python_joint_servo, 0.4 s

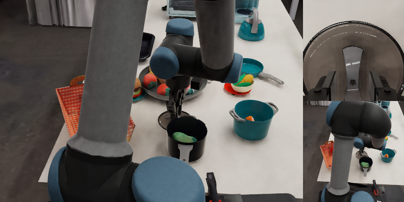R joints -188 -62 118 -147 -90 92, 531 60 37, 1 0 -100, -98 18 -1, 30. Camera -405 -55 737, 80 17 -57, 20 -98 0
arm.servo_j([-3.284, -1.077, 2.068, -2.565, -1.570, 1.610])
arm.gripper.move(0.030)

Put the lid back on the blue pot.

arm.servo_j([-3.283, -1.070, 2.069, -2.571, -1.570, 1.608])
